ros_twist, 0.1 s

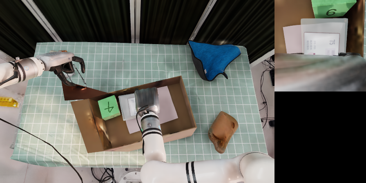R 437 -8 179, -6 22 -97, 97 23 0, 72, tips -21 84 135, -30 144 144, -35 81 90, -47 85 70, -64 83 60. L 519 229 257, -42 -71 -57, 91 -36 -22, 53, tips 37 86 127, 55 132 138, 46 80 79, 61 79 68, 78 78 56. Camera 301 20 844, 28 -1 -96, 3 -100 2

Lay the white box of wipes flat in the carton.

right_twist: {linear: {x: 0.003, y: 0.009, z: -0.042}, angular: {x: 0.00, y: 0.00, z: 0.00}}
right_gripper: {position: 0.032}
right_thumb: {thumb_x: 0.000, thumb_y: 0.000, thumb_z: 0.000}
right_index: {index_x: 0.000, index_y: 0.000, index_z: 0.000}
right_middle: {middle_x: 0.000, middle_y: 0.000, middle_z: 0.000}
right_ring: {ring_x: 0.000, ring_y: 0.000, ring_z: 0.000}
right_little: {little_x: 0.000, little_y: 0.000, little_z: 0.000}
left_twist: {linear: {x: 0.051, y: 0.097, z: -0.039}, angular: {x: 0.59, y: -0.82, z: -0.80}}
left_gripper: {position: 0.051}
left_thumb: {thumb_x: 0.000, thumb_y: 0.000, thumb_z: 0.000}
left_index: {index_x: 0.000, index_y: 0.000, index_z: 0.000}
left_middle: {middle_x: 0.000, middle_y: 0.000, middle_z: 0.000}
left_ring: {ring_x: 0.000, ring_y: 0.000, ring_z: 0.000}
left_little: {little_x: 0.000, little_y: 0.000, little_z: 0.000}
